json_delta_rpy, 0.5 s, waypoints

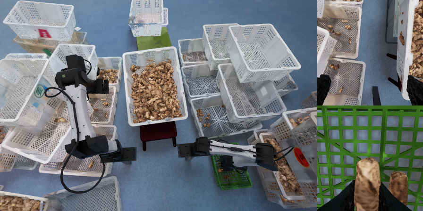R -64 -486 43, 7 -21 -97, -100 -4 -7, 26. L 271 274 607, 44 0 -90, -1 -100 -1, 94. Camera -170 -18 1214, 47 -1 -88, -6 -100 -2

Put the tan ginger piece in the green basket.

{"right": {"position": {"x": 3.1, "y": 0.1, "z": -10.8}, "rotation": {"roll": -1.3, "pitch": 0.0, "yaw": 0.3}, "grip": 0.44}, "left": {"position": {"x": -0.2, "y": 0.0, "z": 0.2}}}
